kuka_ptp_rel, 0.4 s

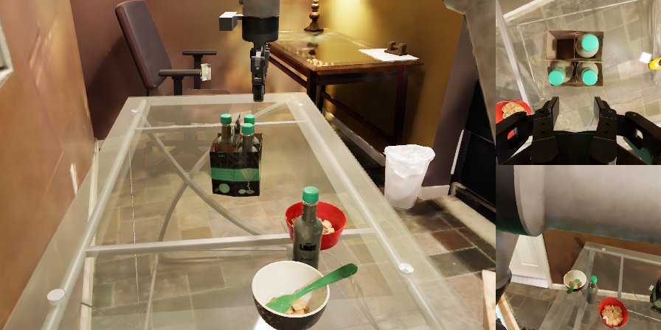R joints -225 -59 68 -99 -90 -61, 595 -397 237, 0 0 -100, 28 -96 0, 42. Camera 295 433 497, 33 -83 -45, -93 -37 0

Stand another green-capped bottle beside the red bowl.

PTP_REL {A1 -0.13, A2 1.86, A3 -2.64, A4 0.78, A5 0.00, A6 -0.12}
GRIP(42.1)
